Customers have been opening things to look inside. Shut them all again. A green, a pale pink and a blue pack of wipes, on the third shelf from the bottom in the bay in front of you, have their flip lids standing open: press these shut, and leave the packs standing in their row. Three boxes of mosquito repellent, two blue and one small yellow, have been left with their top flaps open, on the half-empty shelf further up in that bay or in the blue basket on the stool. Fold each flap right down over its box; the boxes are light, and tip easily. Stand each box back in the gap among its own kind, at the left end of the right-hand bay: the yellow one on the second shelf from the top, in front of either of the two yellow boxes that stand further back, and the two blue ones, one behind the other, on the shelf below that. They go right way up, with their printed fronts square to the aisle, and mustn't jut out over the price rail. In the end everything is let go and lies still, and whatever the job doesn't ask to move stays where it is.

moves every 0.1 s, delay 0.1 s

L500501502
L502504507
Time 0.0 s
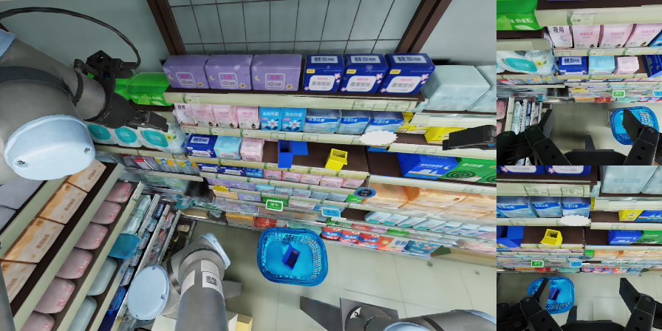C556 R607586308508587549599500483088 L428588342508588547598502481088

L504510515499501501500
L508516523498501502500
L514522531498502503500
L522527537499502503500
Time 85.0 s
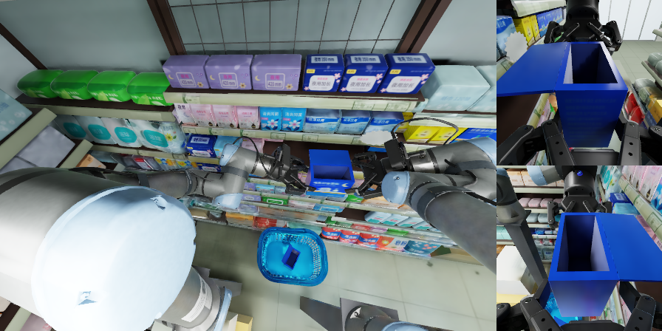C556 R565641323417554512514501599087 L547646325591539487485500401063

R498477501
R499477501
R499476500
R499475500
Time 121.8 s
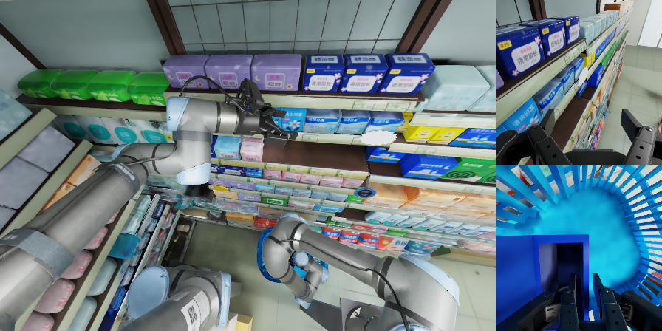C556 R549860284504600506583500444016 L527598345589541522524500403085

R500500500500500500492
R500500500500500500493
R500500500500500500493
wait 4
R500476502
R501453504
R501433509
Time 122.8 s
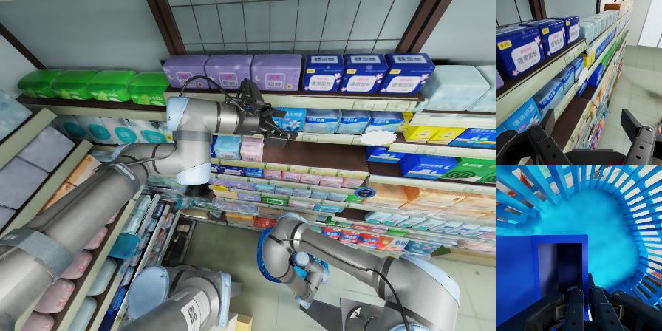C556 R549856284504600506583500444007 L527598345589541522524500403085

R500434513
R501434515
R501435515
R501435516
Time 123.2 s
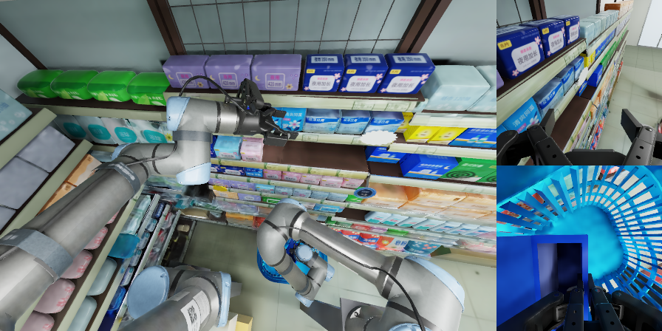C556 R550832288504600506583500444007 L527598345589541522524500403085

R501434516
R502434516
R503434515
R510437514500502500493
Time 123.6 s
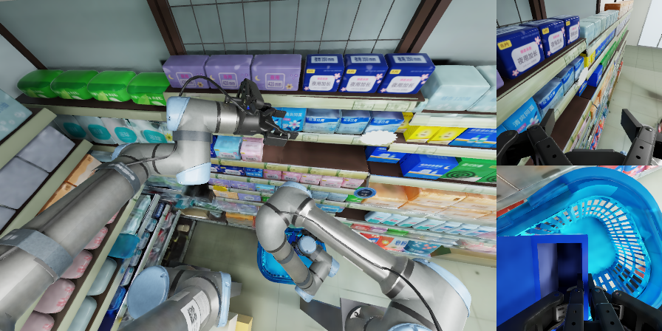C556 R551809293504600506583500444007 L527598345589541522524500403085

R516440513500504500493
R528444512500507500493
R534446511500508500493
R540447510500509500493
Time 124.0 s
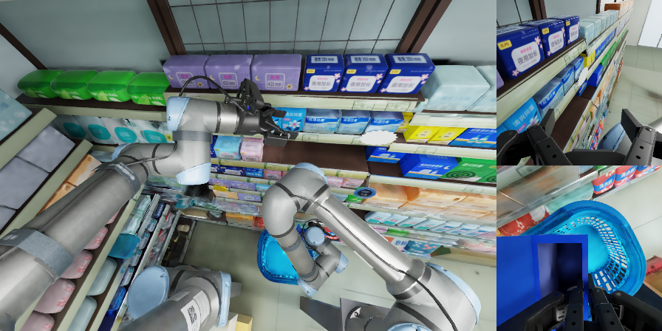C556 R558788298504600505580500439007 L527598345589541522524500403085

R540448510501509501493
R541449511501510501493
R542449511501510501493
R541448511500510500493
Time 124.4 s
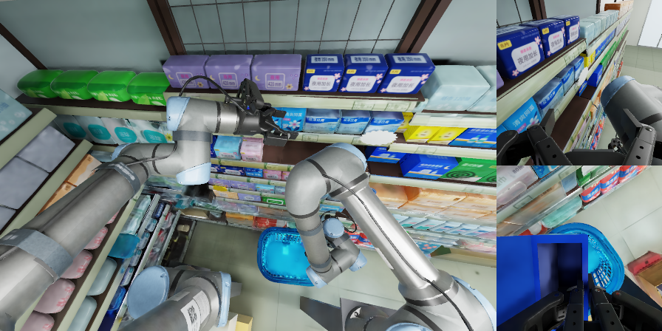C556 R573769301504600505572501430007 L527598345589541522524500403085

R542448510500509500493
R541448510500510500493
R542448509501510500493
R541447507501510500493
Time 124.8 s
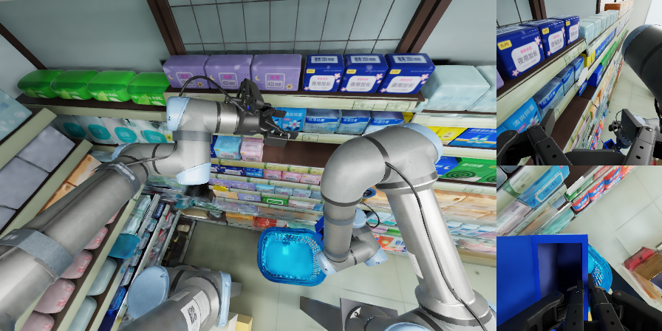C556 R588751305505600505563501422007 L527598345589541522524500403085

R540447506501510500493
R539446503500511500493
R538444501500512500493
R538443499500512500493
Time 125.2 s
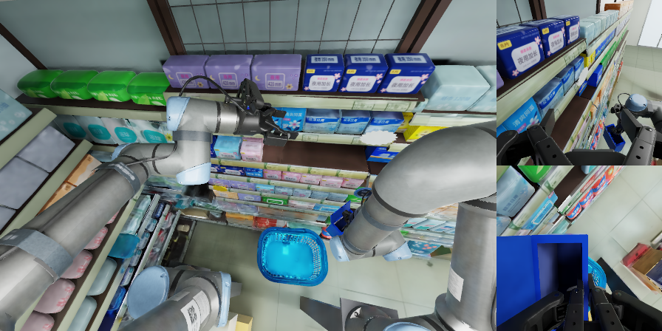C556 R602732306506600504552501415007 L527598345589541522524500403085

R537444499501511500493
R537444499501511500493
R537443499501511500493
R537443500500512501493
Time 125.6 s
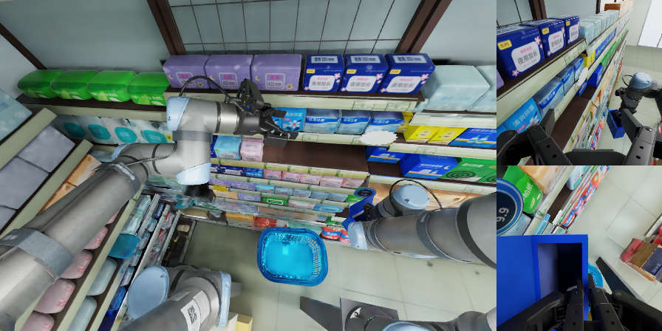C556 R615712305506600504539501408007 L527598345589541522524500403085

R537444500500512501493
R533446507500510500493
R530448513501508500493
R525451525501506500493
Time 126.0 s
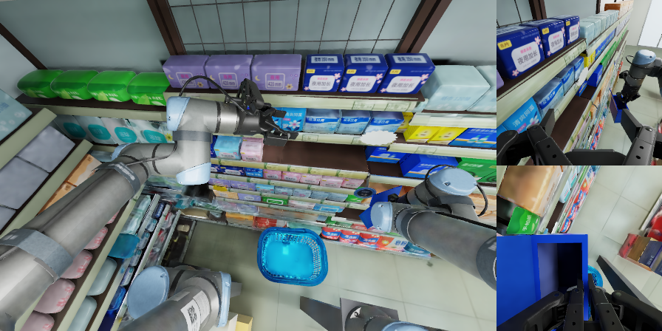C556 R628693306506600503526501404007 L527598345589541522524500403085

R522454530501505500493
R519455536500504500493
R519455536500504500493
R513471524
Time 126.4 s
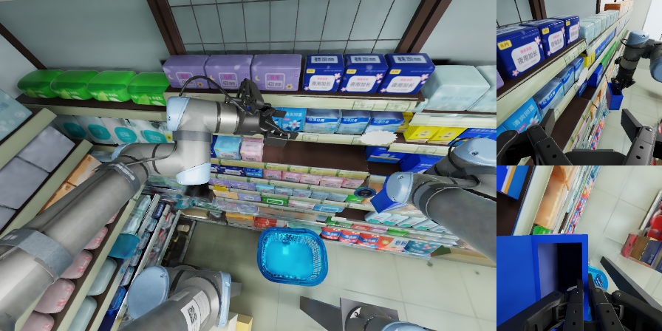C556 R636676317506600503520501402007 L527598345589541522524500403085

R505488510
hold
hold
hold
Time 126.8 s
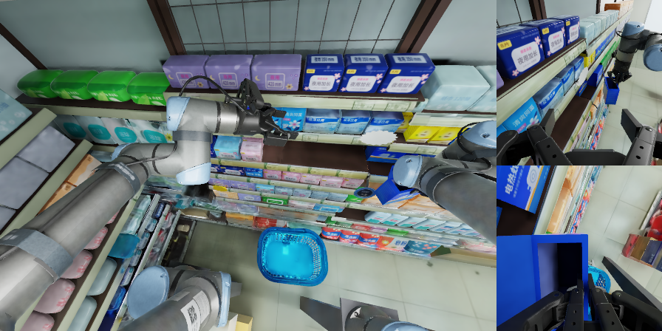C556 R638671322506600503519501402007 L527598345589541522524500403085

L503502501
L510506505500501501500
L521513511499502502500
L533521517499502503500
L546530520499502504500
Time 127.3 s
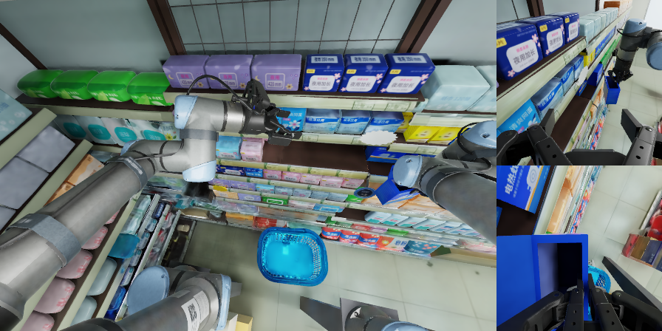C556 R638671322506600503519501402007 L531601348588542520522500403085

L559540520500502504500
L571549517500503504500
L581558511500502503500
L590566503500502502500
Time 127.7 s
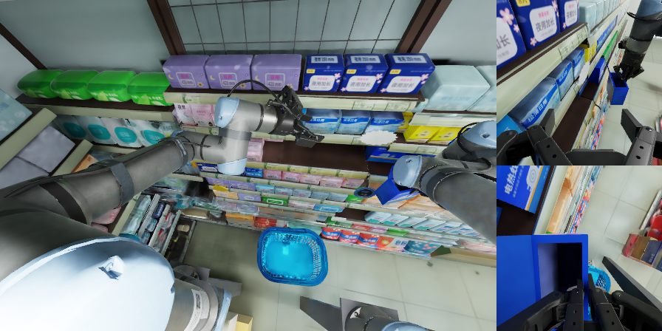C556 R638671322506600503519501402007 L553615354587547518520501402085

L594573492
L595579479
L591581467500501499500
L584581457500501498500
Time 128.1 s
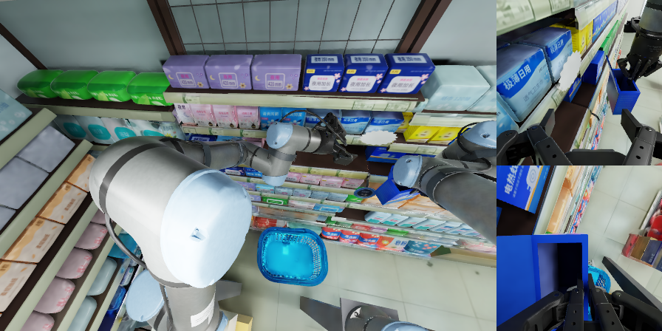C556 R638671322506600503519501402007 L586641351586547517518501402085

L572577452500501497500
L560570450499501497500
L546559454499500497500
L533545462499500497500
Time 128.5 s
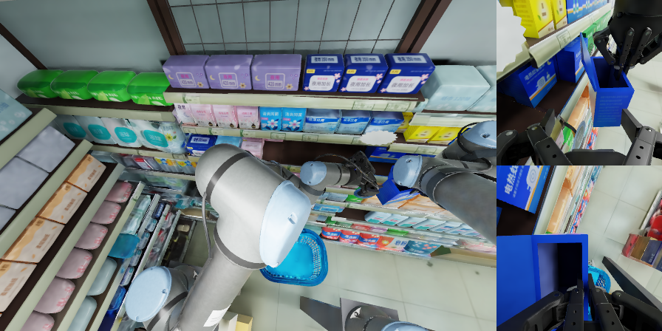C556 R638671322506600503519501402007 L612668334588544515517501401085

L519528475
L508513489
L502504497
hold
